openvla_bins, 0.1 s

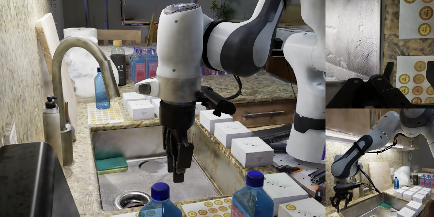R 28 138 755, -2 95 30, 26 29 -92, 37. Camera 459, 0 -95 -32

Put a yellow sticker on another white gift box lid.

123 140 130 128 129 129 121
